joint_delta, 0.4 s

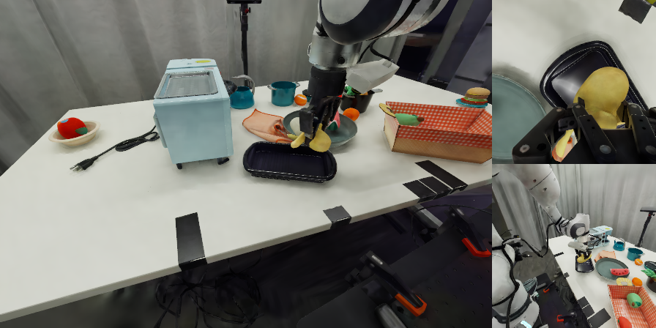R joints -16 3 23 -143 1 147 -11, 463 67 108, -1 3 -100, -32 95 3, 43. Camera 140 393 375, 72 -31 -62, -42 -91 -3

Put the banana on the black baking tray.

R508524496510453517548461
